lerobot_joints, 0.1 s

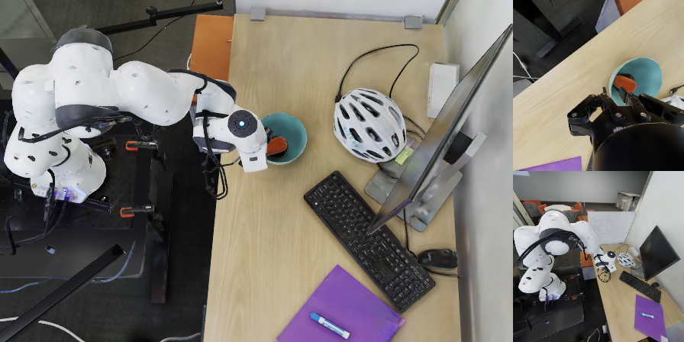R joints -16 21 19 -136 9 164 30, 534 47 100, 11 17 -98, 61 77 20, 36. Camera 518 -564 1619, 0 34 -94, 100 -1 0
{"j1.pos": -16.3, "j2.pos": 21.4, "j3.pos": 18.5, "j4.pos": -136.4, "j5.pos": 8.5, "j6.pos": 163.9, "j7.pos": 29.8, "grip.pos": 41}

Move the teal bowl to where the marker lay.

{"j1.pos": -13.7, "j2.pos": 28.9, "j3.pos": 16.1, "j4.pos": -132.9, "j5.pos": 6.7, "j6.pos": 168.9, "j7.pos": 30.8, "grip.pos": 41}
